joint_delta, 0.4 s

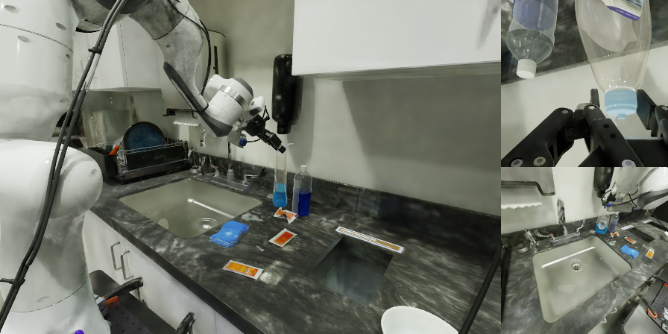R joints 14 13 -15 -116 -69 157 93, 714 -41 226, 62 -42 -67, 56 83 0, 41. Camera -88 -480 404, 78 56 -27, 58 -81 0

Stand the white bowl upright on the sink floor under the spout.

R500499499496497501501530
